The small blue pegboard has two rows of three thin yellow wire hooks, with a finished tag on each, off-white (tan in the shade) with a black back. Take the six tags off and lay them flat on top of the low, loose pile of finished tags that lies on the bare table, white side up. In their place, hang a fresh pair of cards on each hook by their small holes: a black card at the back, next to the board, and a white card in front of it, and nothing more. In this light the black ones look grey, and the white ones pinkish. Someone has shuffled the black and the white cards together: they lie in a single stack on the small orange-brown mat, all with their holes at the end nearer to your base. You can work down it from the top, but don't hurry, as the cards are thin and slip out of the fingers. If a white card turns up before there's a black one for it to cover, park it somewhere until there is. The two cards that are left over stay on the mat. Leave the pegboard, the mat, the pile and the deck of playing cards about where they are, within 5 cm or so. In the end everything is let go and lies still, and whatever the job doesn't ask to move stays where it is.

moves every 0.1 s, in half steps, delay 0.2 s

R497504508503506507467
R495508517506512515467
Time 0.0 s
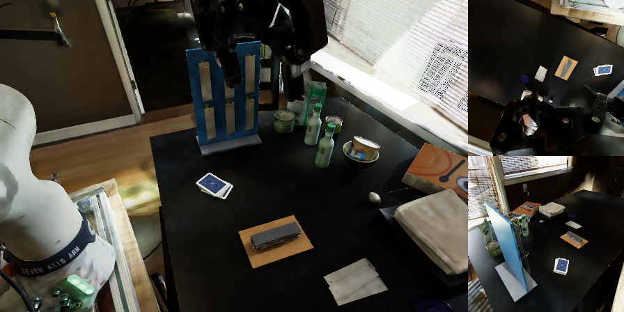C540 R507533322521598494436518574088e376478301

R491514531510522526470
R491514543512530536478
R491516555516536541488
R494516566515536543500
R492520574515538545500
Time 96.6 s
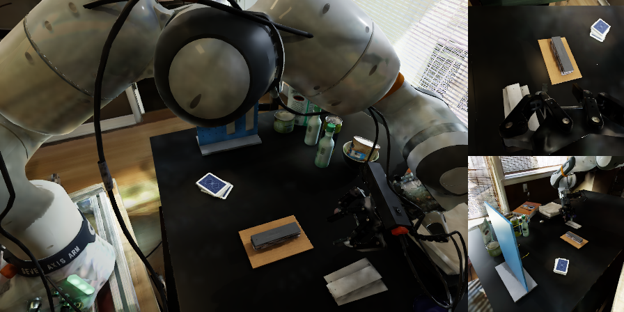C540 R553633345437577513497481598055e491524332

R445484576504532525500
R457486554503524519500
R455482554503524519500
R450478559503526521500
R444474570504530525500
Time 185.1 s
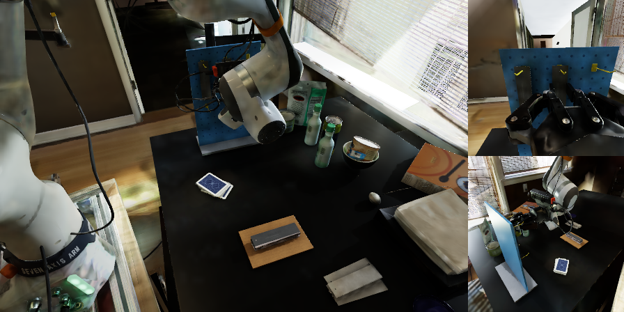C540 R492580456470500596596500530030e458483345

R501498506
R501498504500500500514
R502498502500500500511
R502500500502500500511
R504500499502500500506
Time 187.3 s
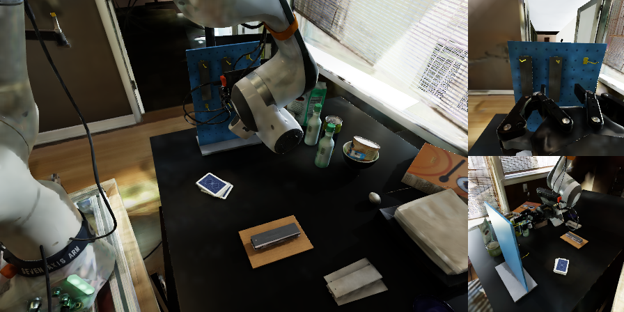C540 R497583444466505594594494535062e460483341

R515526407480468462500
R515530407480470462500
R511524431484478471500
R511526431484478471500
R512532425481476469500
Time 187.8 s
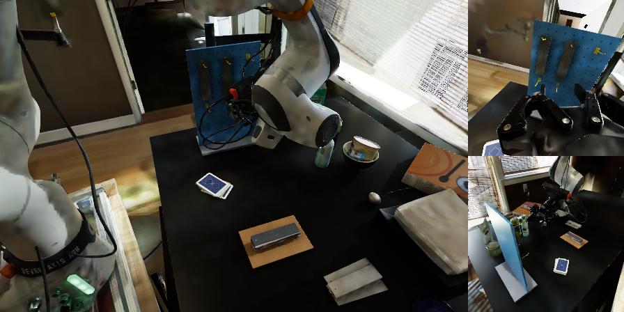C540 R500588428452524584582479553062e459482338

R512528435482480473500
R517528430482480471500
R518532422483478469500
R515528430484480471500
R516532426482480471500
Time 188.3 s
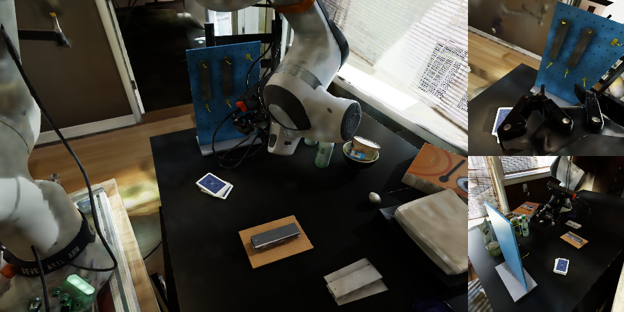C540 R502594416446539575570471565062e459482337

R517536420483478469500
R515530430484482473500
R516532426484480471500
R519534420483478467500
R515530430484480471500
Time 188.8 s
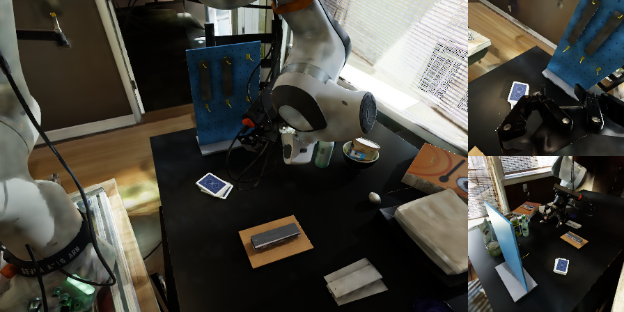C540 R505602403445554564556467576062e459481336

R514530425483480469500
R513536419481478469500
R507530428484480471500
R508532424482478471500
R509536420481476467500
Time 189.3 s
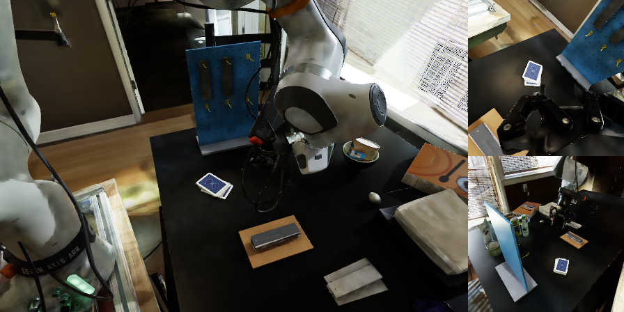C540 R509609391448568551540466585062e459481335

R505530432484478471500
R505532430483478469500
R506534422483476467500
R504526434484480471500
R503528430483478469500
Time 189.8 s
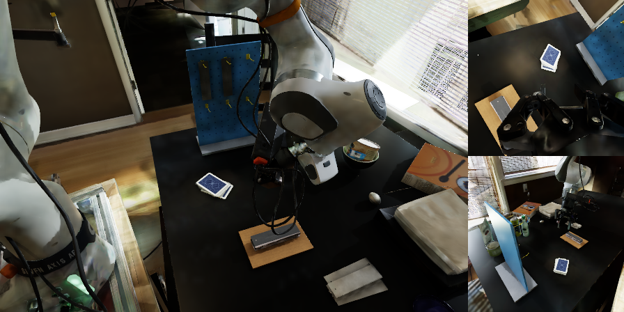C540 R512617379455580539522468592062e458480335

R506534424481474467500
R503524440484478471500
R502526438485476469500
R507532432483474467500
R508538426480470462500
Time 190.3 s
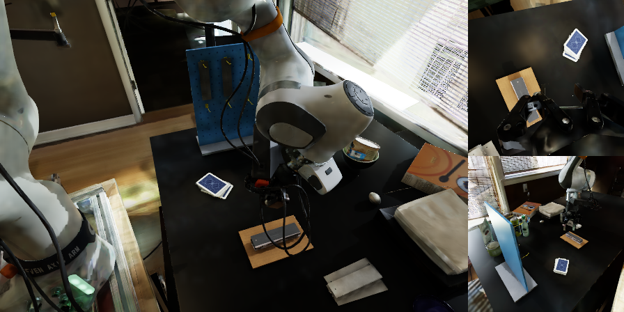C540 R515625367465590525505475597062e456479335

R508542426478468460500
R504542434478466458500
R503540442480466458500
R500526460485474469500
R501528468488480476500
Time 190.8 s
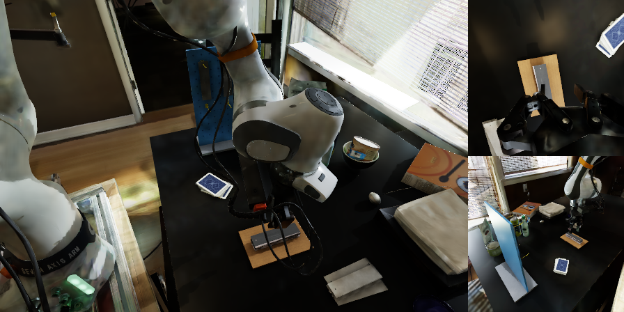C540 R518634355484598510483488598062e456479336

R504526472489482480500
R508524475491484482500
R505526481492488487500
R504522486493492491500
R504520490495494493500
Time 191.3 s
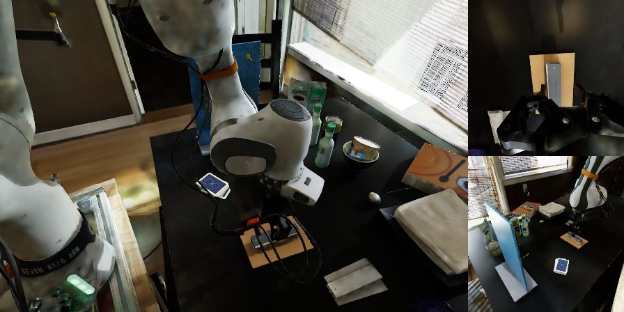C540 R518641350497600502472497596062e457481338

R503518492497496495500
R505512495497496495500
R507512497499496496500
R508512499499496496500
R510510500
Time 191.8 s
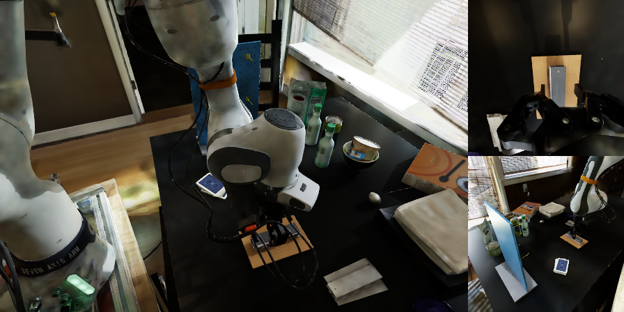C540 R517645349498600500471499596062e460483340

R510506500
R512502500
R512498500
R512498502
R510496502
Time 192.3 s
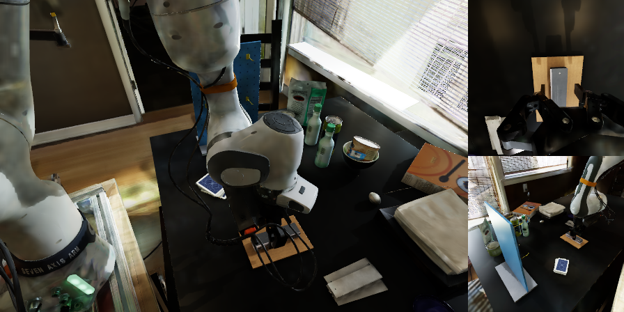C540 R517647349498600500470500595062e462485341

R508498501
R504498501
hold
hold
hold
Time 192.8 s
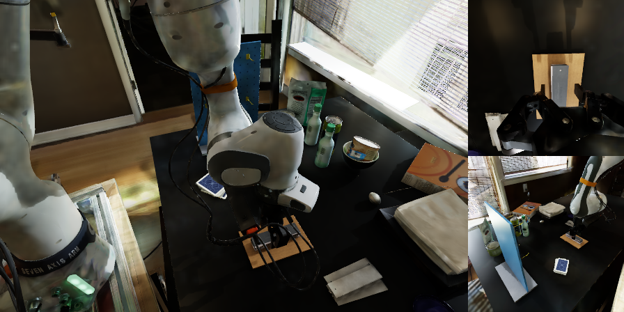C540 R518646349500600500469500595062e462485341

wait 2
R498500502
R498500502500500500482
R498500502500500500482
R498500502500500500485
R498500502500500500494
hold
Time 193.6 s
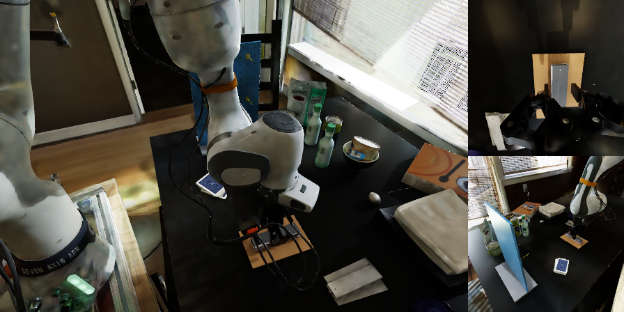C540 R518646349500600500469500595047e462485341

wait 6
R500500500500500500492
R500500500500500500492
R500500500500500500494
hold
hold
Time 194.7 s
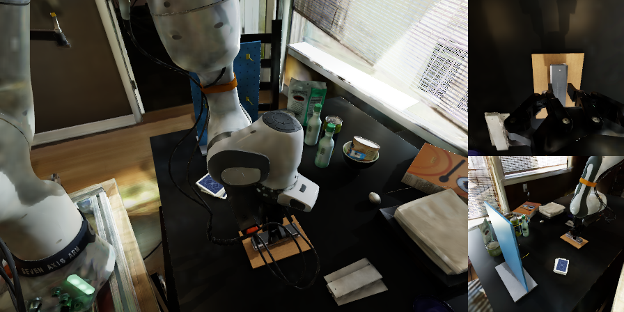C540 R518646349500600500469500595035e462485341

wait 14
R500500500500500500490
R500500500500500500490
R500500500500500500492
R500500500500500500495
R500500500500500500495
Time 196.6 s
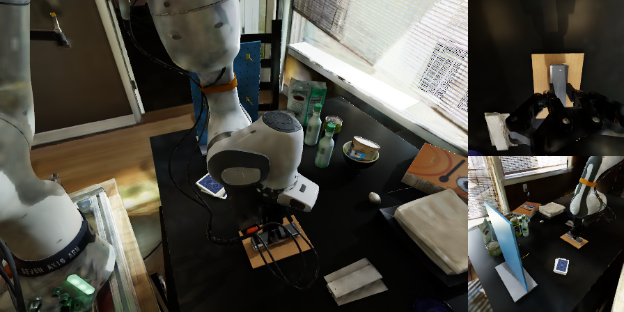C540 R518646349500600500469500595030e462485341

R500500500500500500495
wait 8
R500494500500500500469
R500490500
R500476500
R500464498
R499450508505506507490
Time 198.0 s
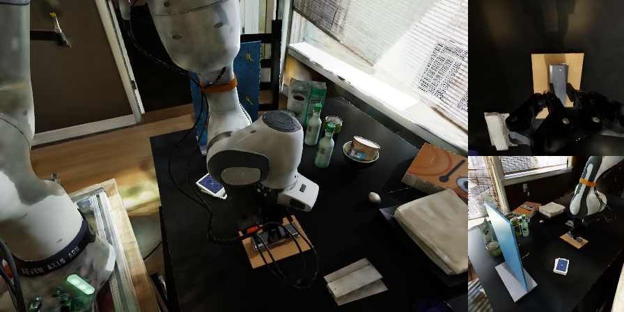C540 R518646350500600500469500595030e461484341

R493440517508512515490
R491432533514520527490
R495426544517528533490
R499424555520532538490
R500426563520536540490
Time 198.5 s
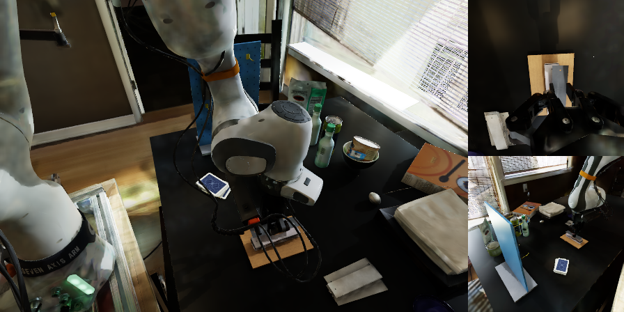C540 R517640352493600503473495596030e458481339

R501428573520536540490
R499428581520536542490
R498428587518536541490
R500428589517536543490
R502428591517536543490
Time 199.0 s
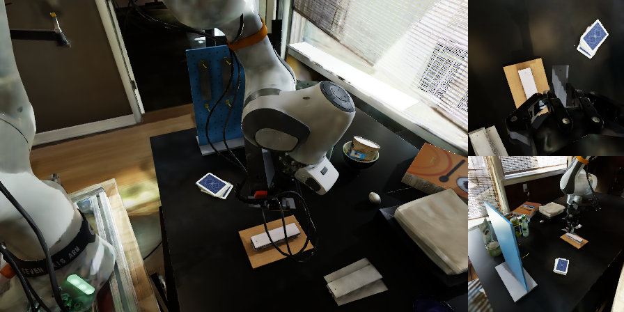C540 R516628366472594520495478597030e456479337

R503432594517534543490
R505434596517534545490
R505436598517534545490
R506442592515532543490
R505444586513530543490
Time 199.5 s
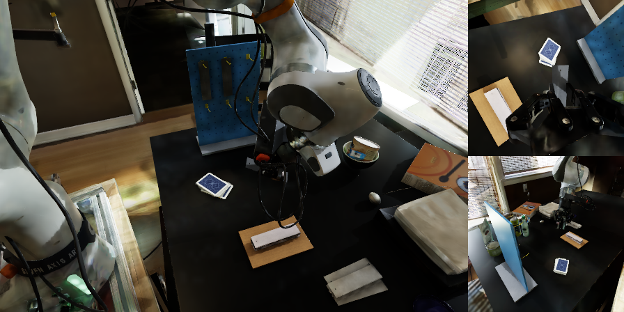C540 R515615385457581540521466592030e457480337

R505454568509524536490
R506454566509524536490
R505450570510524536490
R504454561509522534490
R504452563509522536490
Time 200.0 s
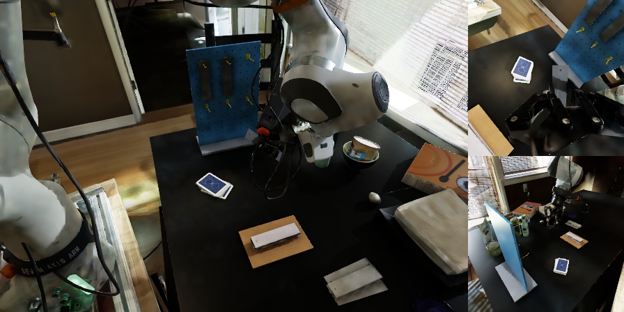C540 R514607401450566555542463583030e461483338

R503450567510524538490
R505454558509520534490
R504452561510522536490
R506448566510522538490
R505454556509520534490
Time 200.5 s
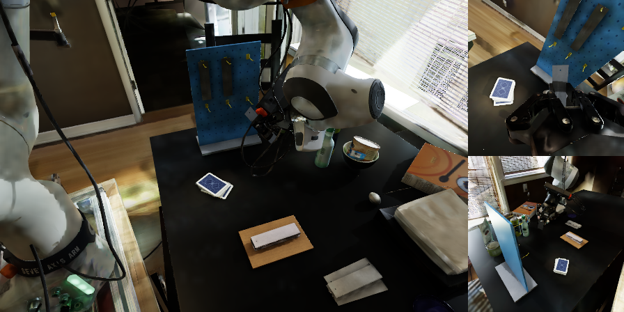C540 R514599415448552567559464573030e463485339

R505452558510520536490
R504448563512522540490
R504456549511518534490
R504456553512520536490
R504450561514522541490
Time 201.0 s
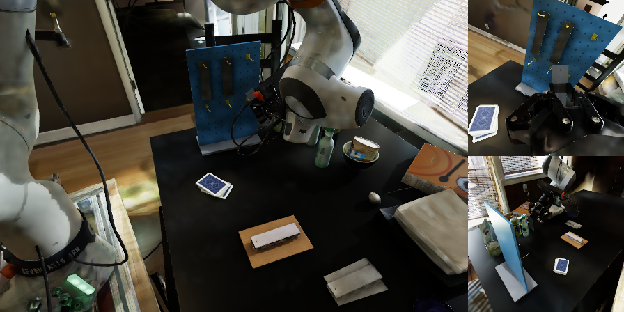C540 R514592429451537579574470561030e465487340

R503458543511518534490
R499460542510518536490
R500460538510518536490
R499464532511516534490
R496466528511516534490
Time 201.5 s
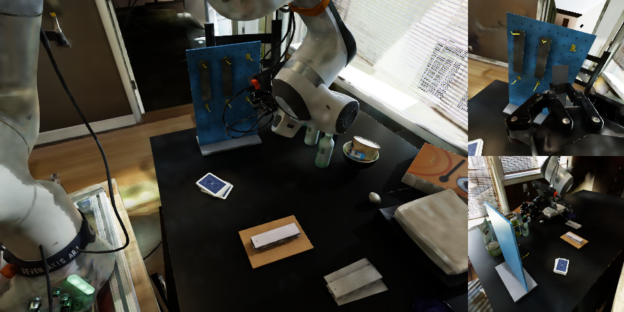C540 R514586440457522588585478547030e466488341

R496468524511514532490
R497470520511512532490
R498472514510510528490
R499474506506506523490
R499476504507506521490
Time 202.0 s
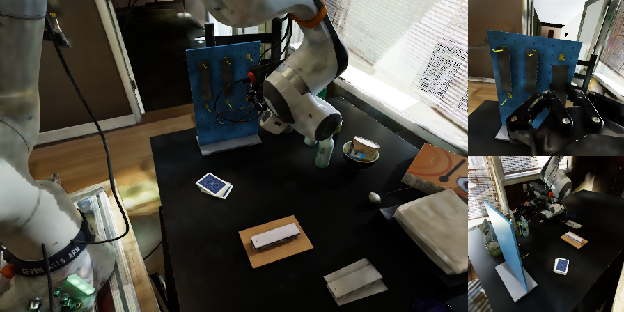C540 R514583448465510593592488536030e467489342

R499474504507506521490
R497474508507506521490
R497474508507506521490
R497476506507504519490
R498480500503500517490
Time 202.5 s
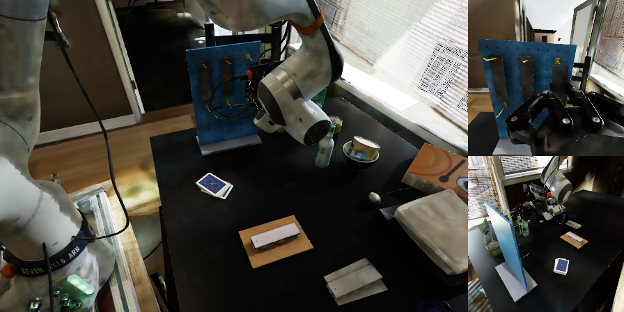C540 R514581451470504595595493531030e467489343

R499482494504498515490
R501482492502498512490
R501482492502498512490
R501482492502498511490
R501484494503498509490
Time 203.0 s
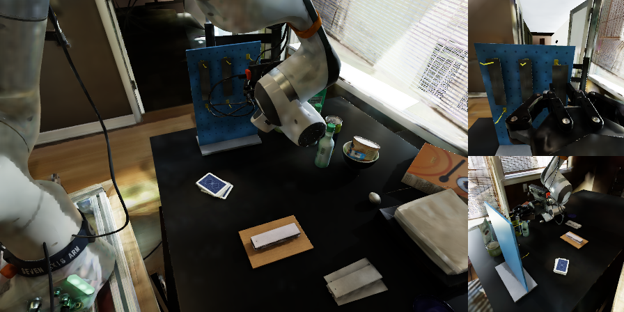C540 R513581452471502596596496529030e467489343

R499490494501498506490
R496494497
R496500499
R494502499
R496502499
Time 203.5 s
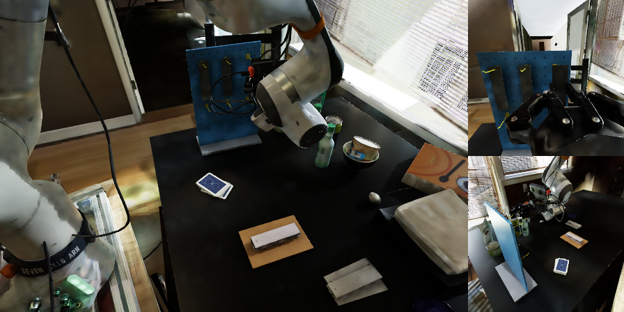C540 R514578451471499596596500529030e467489341

R496502497
R496502497
hold
hold
hold
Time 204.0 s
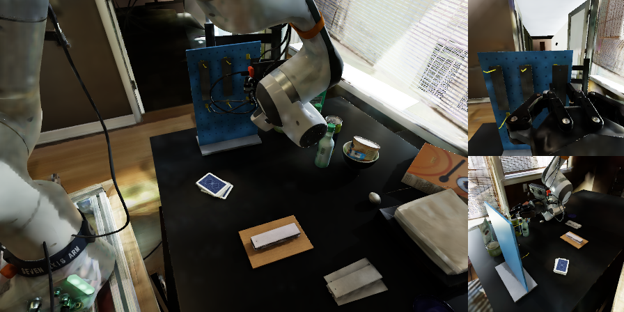C540 R514578451471499596596500529030e467489342

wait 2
R500500500
R500500502
R499500504
R499500506
R499500508
R499500508
R498500510
R498500512
R498500512
R498502514
R498502514
R498502514
R499504516
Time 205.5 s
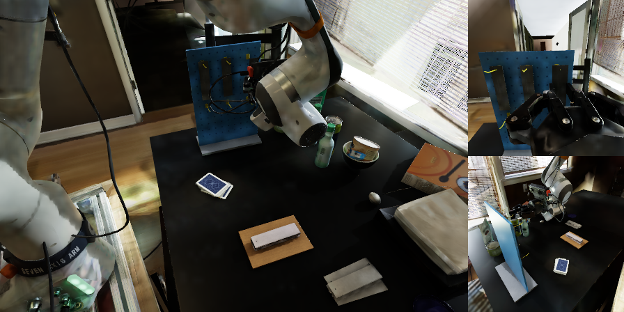C540 R513578451470499595595500530030e467489342

R499506516
R501508518
R503510519
R503510519
R503510519
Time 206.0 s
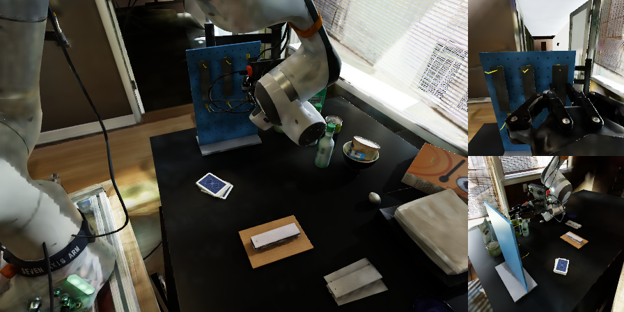C540 R512578452469499595595500531030e467489342

R503510519
R503510519
R503510519
R503508517
R503508517
R504508515
R504508515
R505506505
R509502495
R512500486
R514500478
R511498480
R510498475
